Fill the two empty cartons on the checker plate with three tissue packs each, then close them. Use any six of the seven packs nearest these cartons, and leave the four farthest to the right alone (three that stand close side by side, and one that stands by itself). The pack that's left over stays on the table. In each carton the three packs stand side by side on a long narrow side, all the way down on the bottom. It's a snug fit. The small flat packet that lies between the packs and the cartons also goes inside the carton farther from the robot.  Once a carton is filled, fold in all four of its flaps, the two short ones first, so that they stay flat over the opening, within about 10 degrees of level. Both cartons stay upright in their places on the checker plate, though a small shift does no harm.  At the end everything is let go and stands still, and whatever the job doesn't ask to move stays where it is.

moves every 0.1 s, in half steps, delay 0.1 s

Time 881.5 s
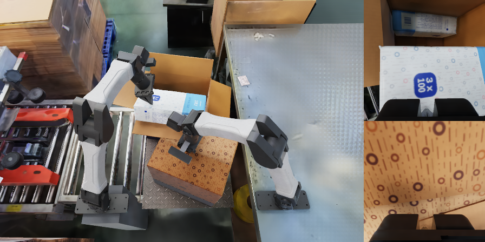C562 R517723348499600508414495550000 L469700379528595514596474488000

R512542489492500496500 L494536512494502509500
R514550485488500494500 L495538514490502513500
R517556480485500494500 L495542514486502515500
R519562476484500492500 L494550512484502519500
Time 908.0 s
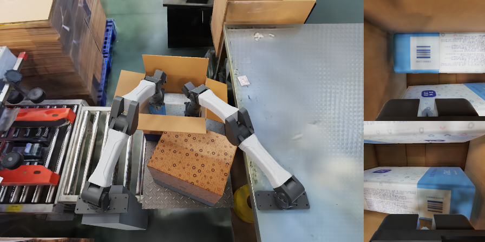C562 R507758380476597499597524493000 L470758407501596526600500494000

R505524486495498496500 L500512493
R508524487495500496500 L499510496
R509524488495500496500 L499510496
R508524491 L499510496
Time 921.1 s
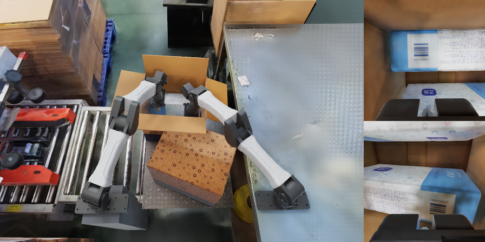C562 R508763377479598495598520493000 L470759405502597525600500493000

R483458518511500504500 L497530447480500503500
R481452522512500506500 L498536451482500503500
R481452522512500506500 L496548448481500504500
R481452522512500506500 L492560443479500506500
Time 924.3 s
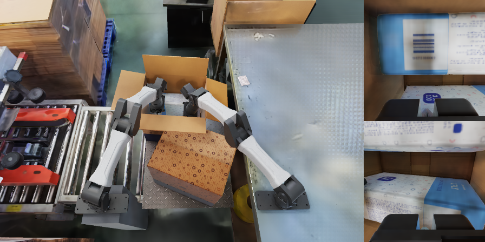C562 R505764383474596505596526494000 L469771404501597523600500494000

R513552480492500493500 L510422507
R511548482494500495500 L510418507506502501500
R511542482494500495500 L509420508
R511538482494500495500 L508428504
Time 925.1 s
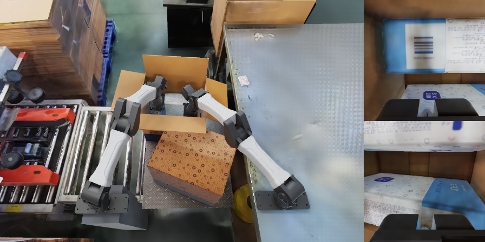C562 R505766383474596505596526494000 L469768404501597523600500494000

R511536482494500495500 L509438508507500500500
R511536482494500495500 L508442511507500500500
R511536482494500495500 L506454511507500500500
R511536482494500495500 L503480500
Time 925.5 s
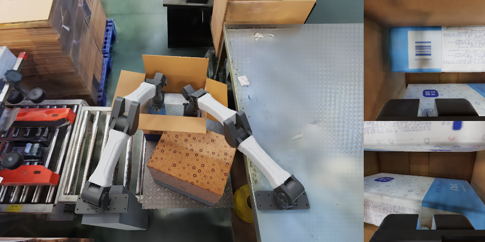C562 R505766383474596505596526494000 L469761406502597526600500494000

R511536482494500495500 L499510488
R511536482494500495500 L497526482492500503500
R511536482494500495500 L497526482492500503500
R511536482494500495500 L499524486494500502500
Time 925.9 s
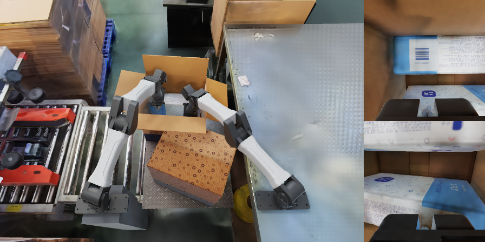C562 R505766383474596505596526494000 L470757407503596528600499494000

R511536482492500493500 L499524488
R511536482492500493500 L497522490
R511536482494500495500 L497520492
R511536482494500495500 L495520494
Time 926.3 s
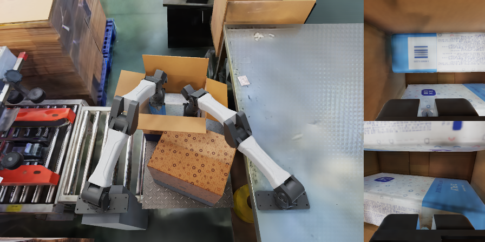C562 R505765383474596505596526494000 L470757406503596527600499493000

R511536482494500495500 L495518494
R511536482494500495500 L496516495
R511536482494500495500 L498510497
R511536482494500495500
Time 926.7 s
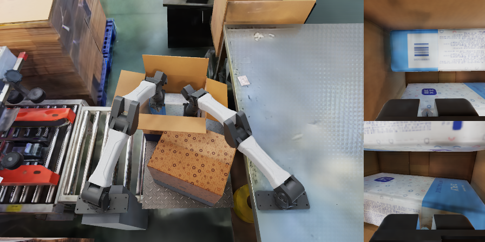C562 R505766383474596505596526494000 L470760405502597525600500493000

R511536482494500495500
R511536482494500495500 L499496506
R511536482492500493500 L499498506
R511536482492500493500 L499498506
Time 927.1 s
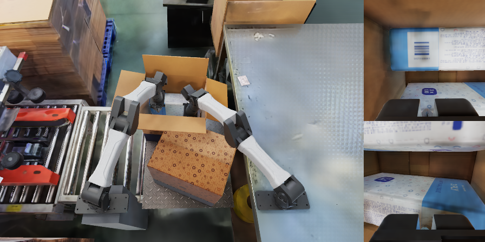C562 R505766383474596505596527494000 L470760405502597525600500493000

R511536482494500495500 L499496506
R511536482494500495500 L501498504
R511536482494500495500 L501496504
R511536482494500495500 L501498504
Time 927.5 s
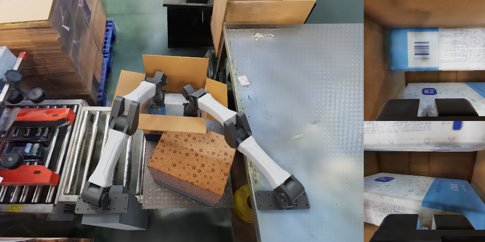C562 R505766383474596505596526494000 L470760405502597525600500493000

R511536482494500495500 L501498504
R500500500500500500500 L500500500
hold
hold
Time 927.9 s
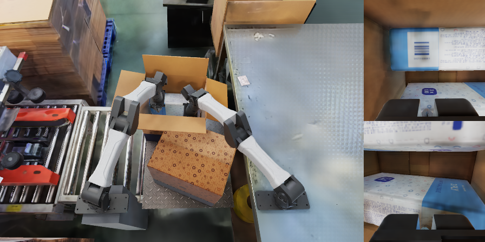C562 R505766383474596505596527494000 L470760405502597524600500493000

hold
L502496506
L502494506
L503492508
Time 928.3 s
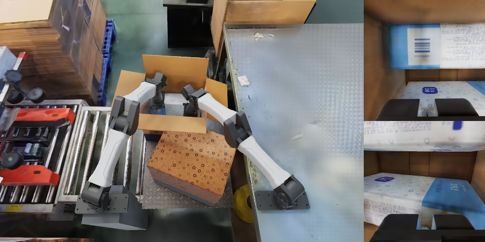C562 R505766383474596505596527494000 L469761404501597524600500493000

L503490508
L503488508
L502486509
L503488508
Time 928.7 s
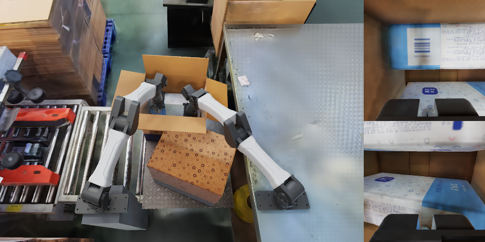C562 R505766383474596505596527494000 L469762404502597524600500493000

L502488506
L502488506
R507478482493500498500 L501492492496500501500
R512454466486498495500 L501496479490500500500
R515442456484498495500 L499498473487500500500
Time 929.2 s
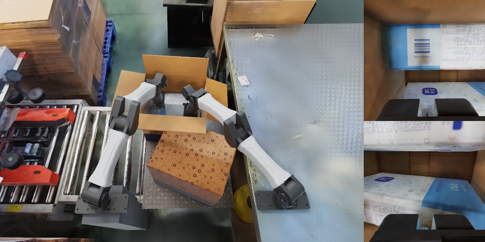C562 R505765383474596504596527494000 L470762404502597524600500494000

R514444462486498495500 L501506474487500500500
R511450472489498496500 L500514477490502500500
R503450488494498499500 L497530470487502502500
R501450492 L494546462482502503500
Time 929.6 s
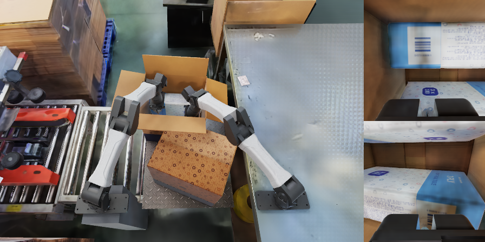C562 R507765379476597499597524493000 L469762403501597523600500494000

R500450493 L487562457481500504500
R501450494 L484576452480500507500
R498452497 L485576461485500506500
R492452503 L485568471489502506500
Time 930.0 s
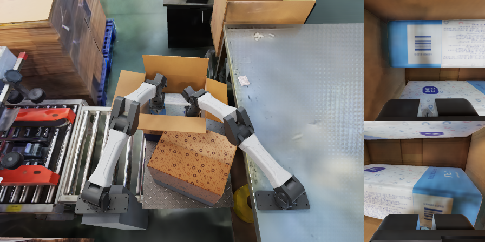C562 R508764377478598496597522492000 L469763403501598522600501494000

R487456510505498506500 L487562480491502504500
R487468510505498506500 L489558488494502505500
R492488506 L490558493495502504500
R497506500 L492554499498504504500
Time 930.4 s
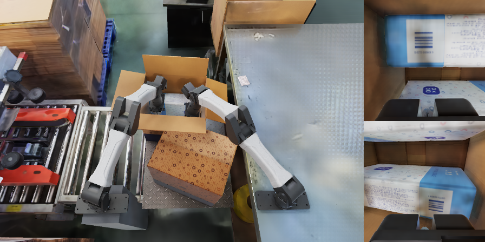C562 R507757378477597498597523493000 L469766402500598522600501494000

R498514497 L493556500501504504500
R499512498 L494556505501504504500
R496514501 L495552506504504505500
R497516502 L495548506504504505500
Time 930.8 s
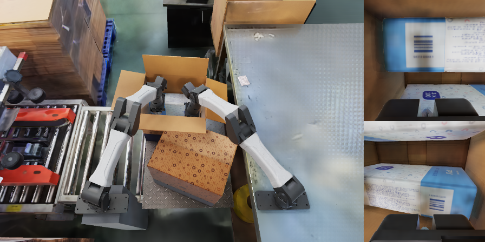C562 R507757378476597498597523493000 L469768404501597524600501494000

R496526505 L494538499500504503500
R494534509504500502500 L494536492
R495550506 L494538485494504502500
R502572499 L495538484492504503500
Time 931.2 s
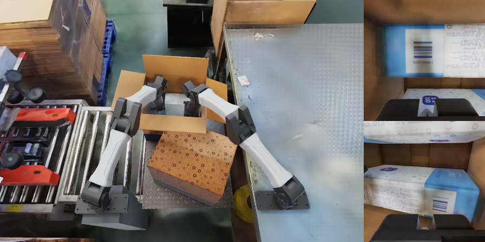C562 R506756380474597500596526493000 L469769406501596527600501495000

R504586495 L492538483492504503500
R508598491 L494538482492504503500
R510598487495500496500 L492538483492504503500
R512590489495500496500 L494538482492504503500
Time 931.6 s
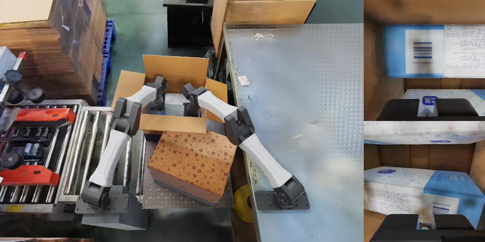C562 R506763379475597500597525494000 L469769406501596527600501495000

R510568493 L496532481492504503500
R508550497 L498520484493504500500
R508546504500502497500 L502492493
R509546508503502498500 L505480494496502498500
